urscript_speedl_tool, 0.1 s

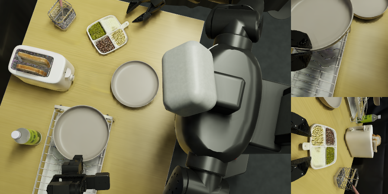R -65 1289 615, -80 37 -46, -50 -1 87, 47. L -239 1156 -18, 0 95 31, 0 31 -95, 6. Camera 1353, 0 98 19, 100 0 0

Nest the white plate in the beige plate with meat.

speedl(in_tool([0.000, 0.000, 0.000, 0.00, 0.00, 0.00]), a=5) # right
rq_move(124) # right
speedl(in_tool([0.097, -0.134, 0.028, 0.03, 0.02, 0.03]), a=5) # left
rq_move(255) # left
